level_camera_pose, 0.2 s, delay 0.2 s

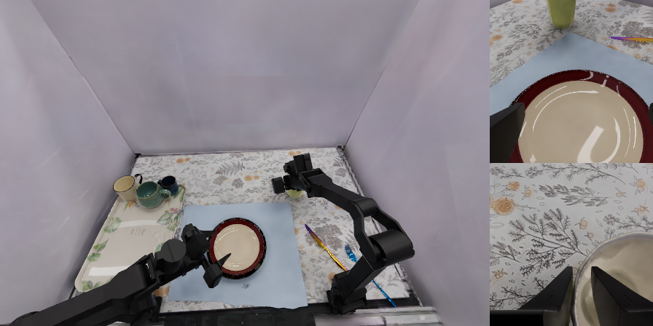R 178 699 504, -16 76 63, 97 0 26, 10. L -91 648 219, 71 45 54, 61 -1 -79, 86. Camera 797, -1 75 66, 100 2 0
R544675376484576563597500526010 L477662305571545554561499421086

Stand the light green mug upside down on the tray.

R545671376484576562597499526000 L478657308574538555566471431085
